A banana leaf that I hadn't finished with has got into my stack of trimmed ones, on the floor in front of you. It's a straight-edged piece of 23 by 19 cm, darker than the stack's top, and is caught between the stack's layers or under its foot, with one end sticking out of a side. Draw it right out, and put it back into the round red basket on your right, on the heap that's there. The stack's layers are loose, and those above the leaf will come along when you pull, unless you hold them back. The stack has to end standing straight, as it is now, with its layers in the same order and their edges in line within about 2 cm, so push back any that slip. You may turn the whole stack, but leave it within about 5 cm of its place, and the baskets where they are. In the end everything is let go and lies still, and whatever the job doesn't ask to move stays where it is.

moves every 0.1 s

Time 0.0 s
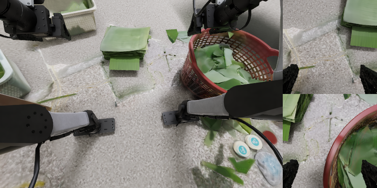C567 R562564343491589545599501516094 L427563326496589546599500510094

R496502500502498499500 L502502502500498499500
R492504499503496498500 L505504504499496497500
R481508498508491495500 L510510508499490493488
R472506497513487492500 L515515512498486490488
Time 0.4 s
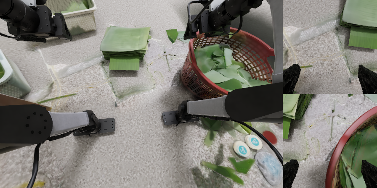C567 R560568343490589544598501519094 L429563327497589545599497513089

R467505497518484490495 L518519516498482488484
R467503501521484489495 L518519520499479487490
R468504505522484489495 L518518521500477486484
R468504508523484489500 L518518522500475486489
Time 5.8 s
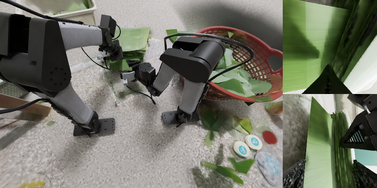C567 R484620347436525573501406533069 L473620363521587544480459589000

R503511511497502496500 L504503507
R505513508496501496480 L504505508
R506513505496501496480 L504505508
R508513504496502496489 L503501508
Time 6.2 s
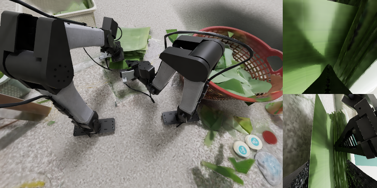C567 R483620348436525572500406533050 L475623364521587544480460590000

R507512503496502496482 L503500508
R507512503496502496482 L503500509
R507511503497502496491 L502500509
R506509503497502497483 L502499509
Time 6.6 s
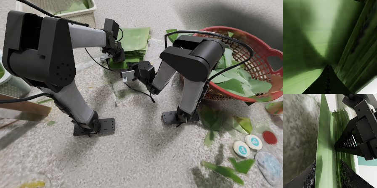C567 R484622349437528572499406535029 L476625364522587543480460590000

R504506502498501498483 L501497509
R502504501499501499475 L501497509
R501501501500500500484 L501496509
R500500500500500500492 L501496509
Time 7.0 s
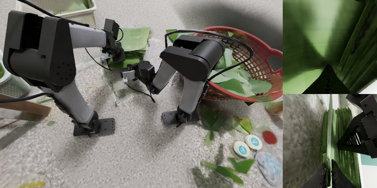C567 R485623349438530572497407536009 L476625364522588543480461590000

R500499500500500500492 L501496509
R500499501500500500492 L501496509
L501496509
L500496507
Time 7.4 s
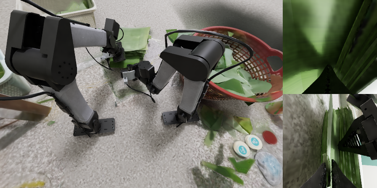C567 R485624349438530572497407536009 L476625365522587544480460589000

L500496504
L499496502
L499497501
L499497501
L499497500
L499497500
L499497500
L499497500
L499498500
L499498500
L499498500
L499498500
L499498500
L499498500
L499498500
L499498500
L499498500
L499498500
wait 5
R498501495500499500492 L499498501
R497503491500498500492 L499497502
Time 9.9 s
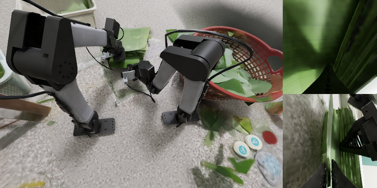C567 R485624349438530572497407537009 L476625366522587544480459589000

R496504481499497500492 L499496505502500500500
R495505471498496499492 L500495507
R496505461497496499492 L501494508503501499500
R498505454497496499492 L501494508504501499500
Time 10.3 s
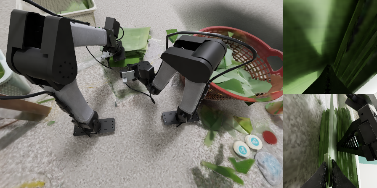C567 R485621348440528575498406534009 L476624366522587544480460589000

R497510444495495499492 L502495508504501499500
R497514435493493499492 L501497508504500499500
R494514430491491500492 L499497512505500499500
R493514427490489500492 L498497518508499500500
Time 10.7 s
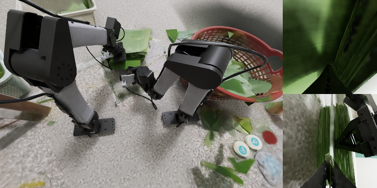C567 R487620343445528579500406533009 L478624362524589538482465592000

R491514425489487500492 L496496525510498500500
R490515422488486500492 L494496531513497501500
R488516431488484500492 L492495538515496501500
R486516429488483501492 L490495543517495501500
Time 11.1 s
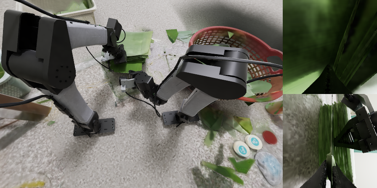C567 R489619334450530582502407535009 L480624356527592530485473595000

R484517425487481501492 L489495548519494501500
R483518429488480501492 L488495550520493502500
R483516427487479501492 L487494551521493502500
R484515429486480501492 L487492551521492502500
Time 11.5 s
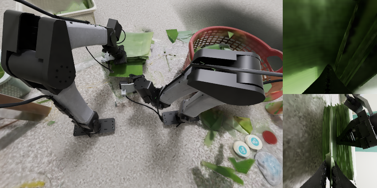C567 R490619328451532581501407538009 L480624354527592527486476596000

R500500500500500500492 L500500500500500500500
R500500500500500500492 L500500500
R493505497499495501492 L499502503
R494503496499496501492 L500502504
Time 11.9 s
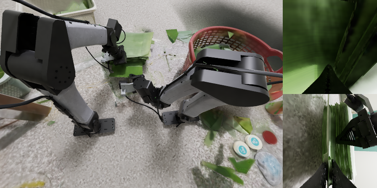C567 R490618328452533582501407538009 L480624354526593527486476596000

R495502498499497501492 L500501505
R495502497499497502492 L500501505
R495503497499497501492 L500500503505502501540
R495503497499497501492 L500499501508504502540
R495505496500496501492 L500494504517507504519
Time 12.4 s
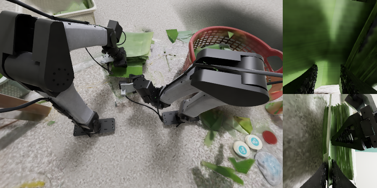C567 R490619328452533581500408538009 L480624350526593524489478597037

R495504497 L499492510525510505500
R496503497 L499489509528514508470
R495500497501498502492 L499488506528516510473
R496499497502498503492 L503494503524520512481
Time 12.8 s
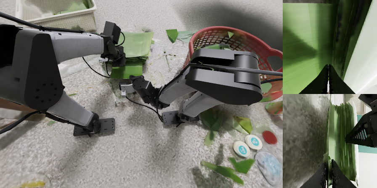C567 R490621328452535580498408539009 L479620352523586545499453589002

R496499497502498503492 L503504498518522514500
R496499497502498502492 L503509498515524515500
R496497497502498503492 L503509497514524516500
R496496497503498503492 L504507496514525516500
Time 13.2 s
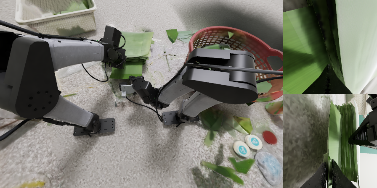C567 R490623328452536580497408539009 L479620353521581554522442579000

R496497497503498503492 L505506496515526516500
R496496497503498503492 L504506496515526517500
R497494497502498503492 L504507495515526517500
R497493497502499504492 L505506495515526517500
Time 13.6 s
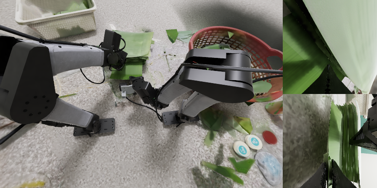C567 R490623328452536580496408539009 L479620353522578559543438565000

R497493497502499504492 L506505496515526517500
R498494498502499504492 L506505496515526517500
R498495499502499503492 L506505496516526517500
R497496499 L506505495516526516500
